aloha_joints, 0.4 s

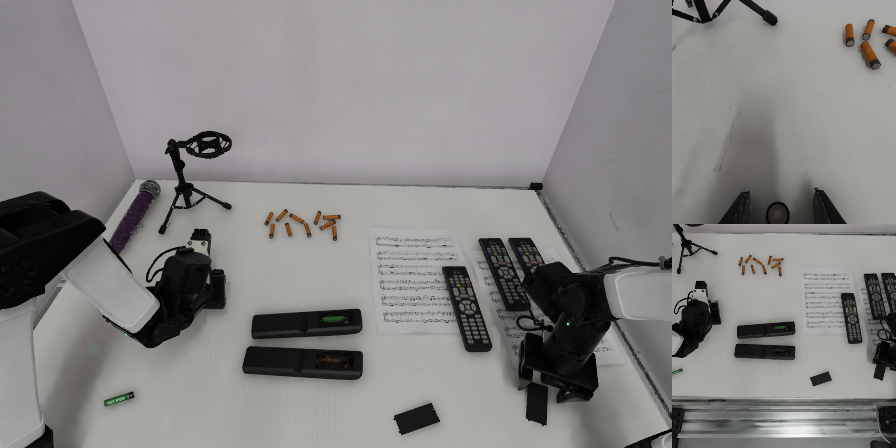R joints 17 81 35 -45 -1 38, 176 -341 14, -3 1 -100, 35 94 0, 56. L joints -29 111 34 45 -26 -15, 400 262 24, 87 2 -50, 1 -100 -2, 40. Camera -176 7 670, 76 0 -65, 1 -100 2
[-0.512, 1.939, 0.588, 0.778, -0.448, -0.264, 0.43, 0.303, 1.407, 0.608, -0.788, -0.021, 0.670, 0.60]

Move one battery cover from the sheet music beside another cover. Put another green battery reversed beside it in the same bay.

[-0.512, 1.939, 0.588, 0.772, -0.448, -0.264, 0.06, 0.312, 1.419, 0.587, -0.766, -0.022, 0.670, 0.27]
